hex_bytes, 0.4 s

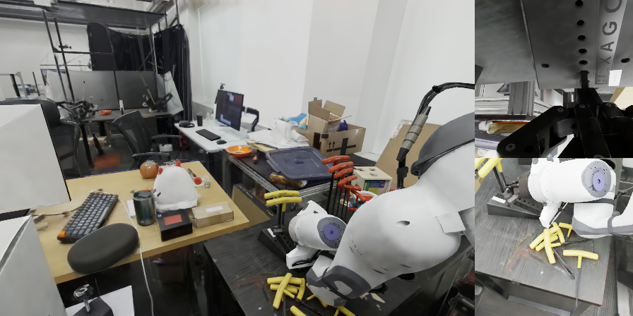R 174 546 699, -14 59 80, -98 1 -18, 7. Camera 618, 0 36 93, 100 -1 0

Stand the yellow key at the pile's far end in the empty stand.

8067FC7FD800800800FF9
